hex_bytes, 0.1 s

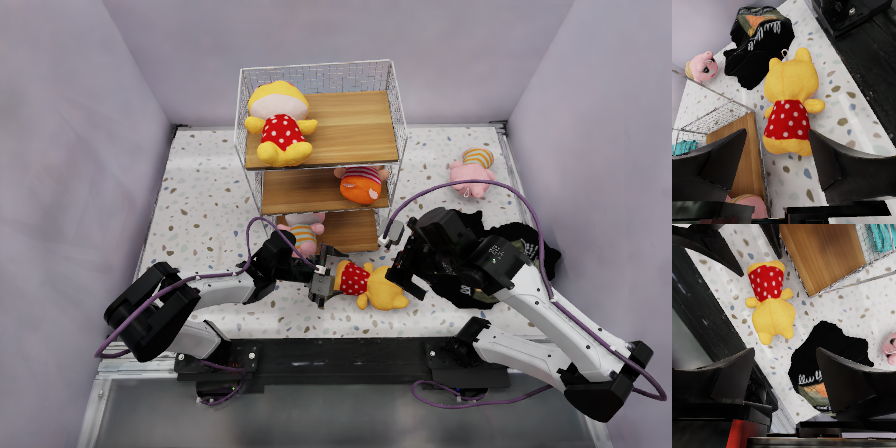R 152 770 307, -48 80 35, 42 -13 90, 88. L 5 880 332, 95 32 -1, -16 44 -88, 88. Camera 980, -1 88 47, 100 1 0

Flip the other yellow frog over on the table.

8008008008008008000017FE8097FE7F47F87F1014
